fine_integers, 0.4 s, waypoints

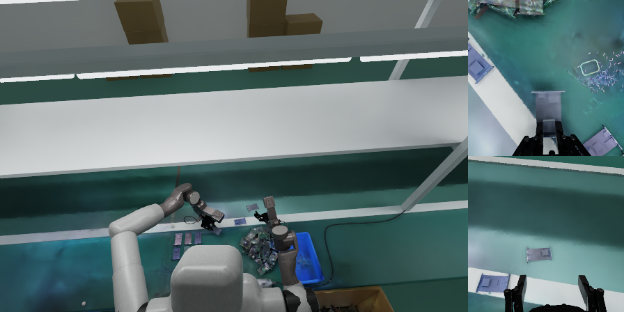R 471 -230 129, 81 13 -57, 16 -99 0, 70. L 445 46 52, -22 -31 -93, -81 59 -1, 15. Camera -121 -63 1201, 68 -3 -73, -7 -100 -3
47107,-23022,12899,-27161,-2209,-14171,7020,44542,4589,5156,12592,-24889,2590,1547

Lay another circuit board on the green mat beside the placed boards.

47107,-23022,12899,-27161,-2209,-14171,7020,38763,10259,4567,4134,-27367,820,0
